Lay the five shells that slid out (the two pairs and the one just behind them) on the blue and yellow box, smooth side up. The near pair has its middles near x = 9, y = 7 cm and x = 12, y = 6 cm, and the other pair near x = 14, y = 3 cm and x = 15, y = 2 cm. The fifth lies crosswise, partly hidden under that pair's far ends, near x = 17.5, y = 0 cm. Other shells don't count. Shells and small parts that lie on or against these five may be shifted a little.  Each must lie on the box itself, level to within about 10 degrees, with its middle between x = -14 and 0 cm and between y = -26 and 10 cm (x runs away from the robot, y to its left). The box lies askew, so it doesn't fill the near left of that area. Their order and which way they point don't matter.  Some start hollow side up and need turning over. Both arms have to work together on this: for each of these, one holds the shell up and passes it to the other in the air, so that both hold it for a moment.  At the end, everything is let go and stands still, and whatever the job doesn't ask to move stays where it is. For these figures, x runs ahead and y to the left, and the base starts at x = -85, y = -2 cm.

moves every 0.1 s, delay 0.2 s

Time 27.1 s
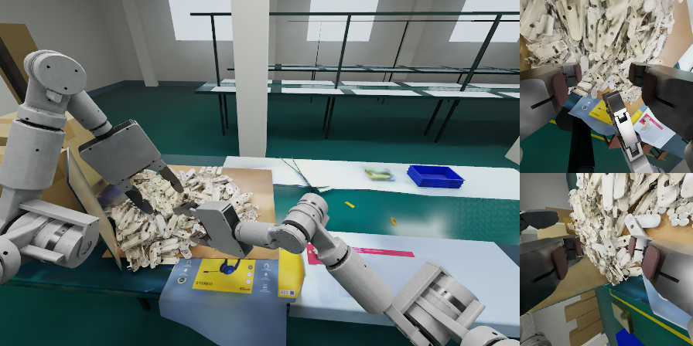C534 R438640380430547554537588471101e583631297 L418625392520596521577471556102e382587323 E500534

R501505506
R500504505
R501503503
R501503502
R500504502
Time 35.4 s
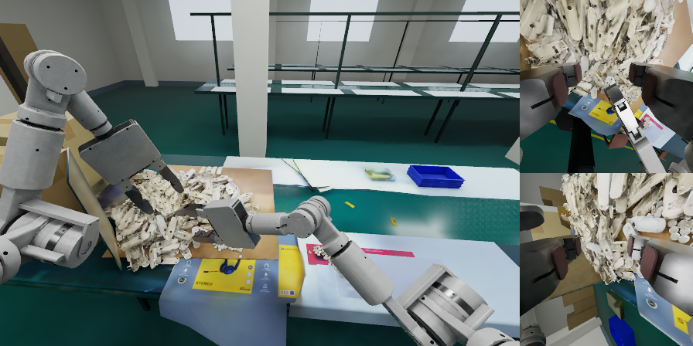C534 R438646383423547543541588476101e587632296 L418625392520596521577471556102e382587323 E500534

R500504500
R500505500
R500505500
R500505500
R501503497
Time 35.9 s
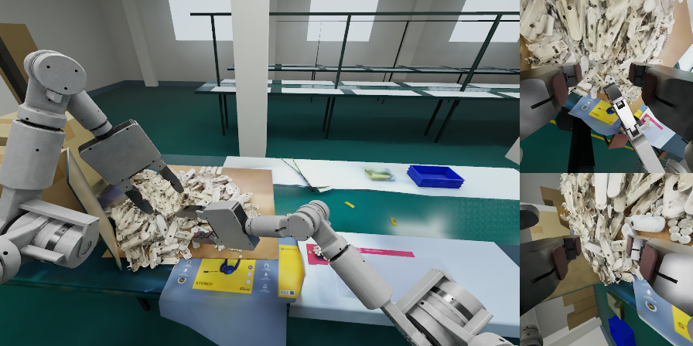C534 R437648383422546543540589477101e586633294 L418625392520596521577471556102e382587323 E500534

R503502496
R504501494
R506502492
R507503491
R508503491
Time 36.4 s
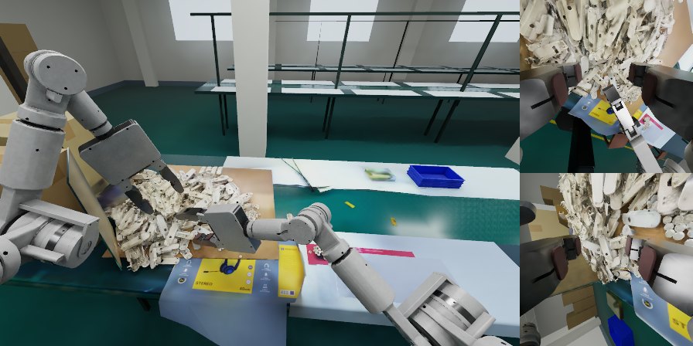C534 R439649381422546543540589477101e587635293 L418625392520596521577471556102e382587323 E500534

R509503492
R510503493
R510502493
R510502493
R506501496
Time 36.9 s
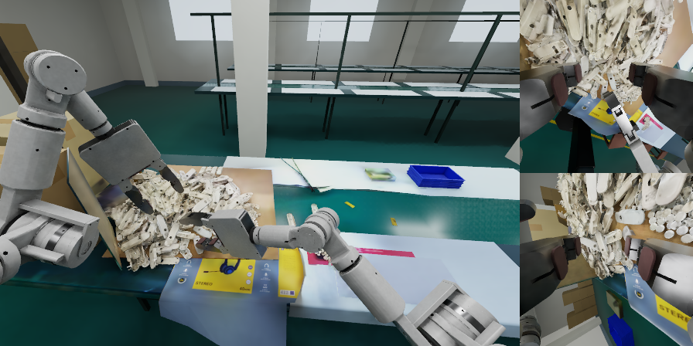C534 R443650376422546543540589477099e591638290 L418625392520596521577471556102e382587323 E500534

R505502496
R506501495
R505501497
R502497499
R500494500
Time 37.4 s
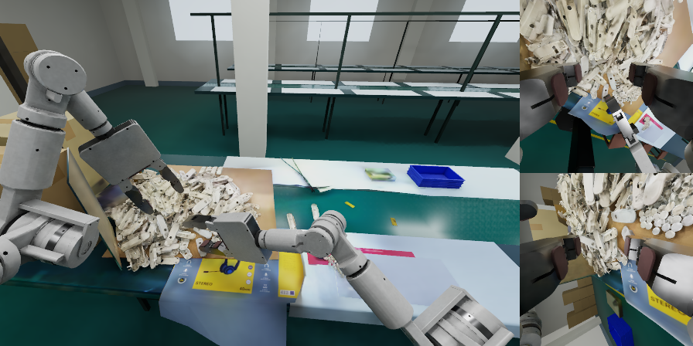C534 R446650374422546543540589477099e594639289 L418625392520596521577471556102e382587323 E500534

R500490500
R500487500
R500488501
R500488501
R499486500
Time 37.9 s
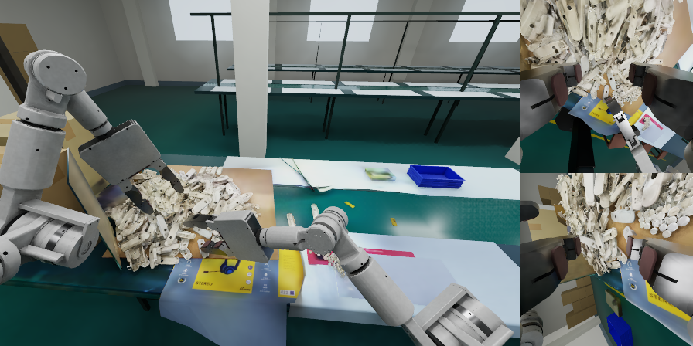C534 R447648373423548542541588476101e594638290 L418625392520596521577471556102e382587323 E500534

R499491500
R500497500
hold
hold
hold
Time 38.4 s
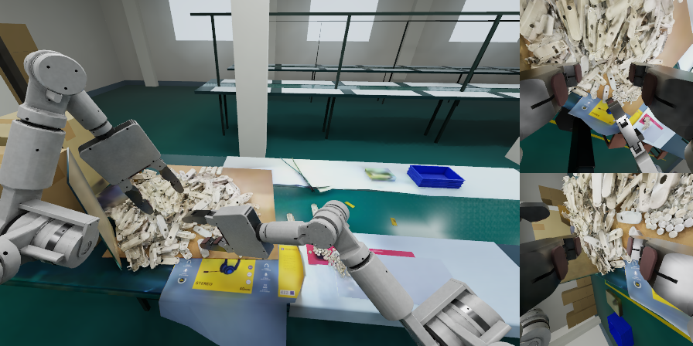C534 R447644374423547543541588476101e594637292 L418625392520596521577471556102e382587323 E500534

R505497502
R510495504500499500500
R512495505
R513495505500499500500
R513495505
R513495506501499500500
R512494505
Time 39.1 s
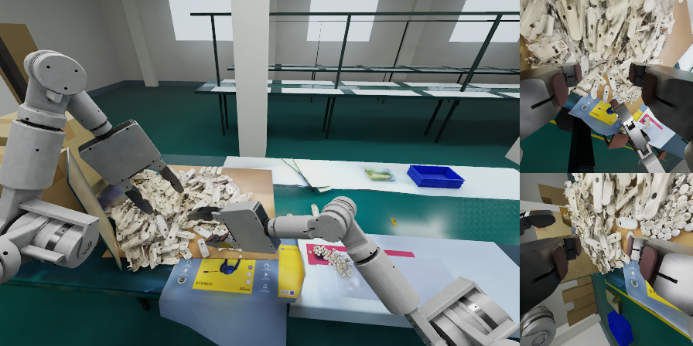C534 R452642375422547541541588476101e597636293 L418625392520596521577471556102e382587323 E500534

R509497504
R509497504500499500500
R511497504
R513496506500499500500
R513497505
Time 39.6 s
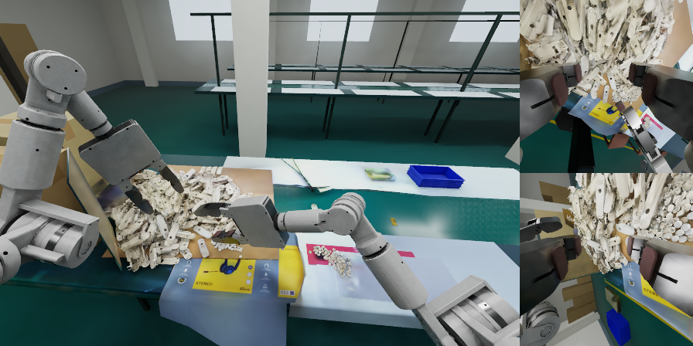C534 R458639377421547540541588478101e602635294 L418625392520596521577471556102e382587323 E500534

R514497506500499500500
R513497505
R513497506500499500500e504500499
R509498504e501501498
R509498504
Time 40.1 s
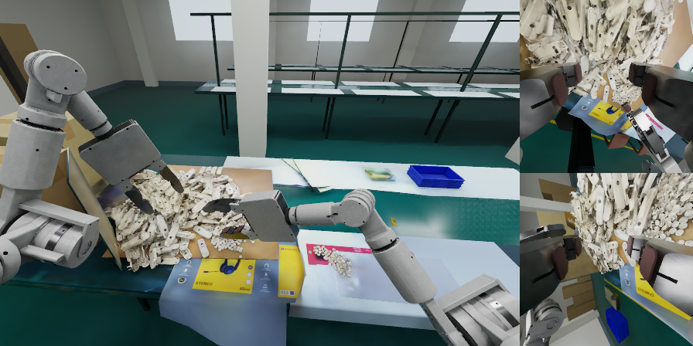C534 R465637380420547538542588479101e606634295 L418625392520596521577471556102e382587323 E500534

R512499504500499500500
R513500505
R514499506500499500500
R514499505
R513500506500499500500
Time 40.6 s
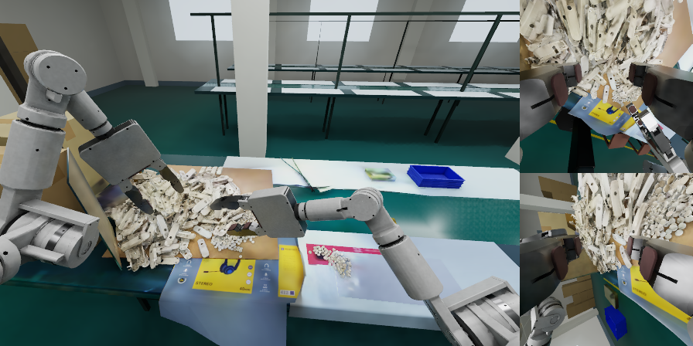C534 R471637381420547537542588480101e609634295 L418625392520596521577471556102e382587323 E500534

R512499505
R509499504
R508500503500499500500
R509501503
R509501504e499502497
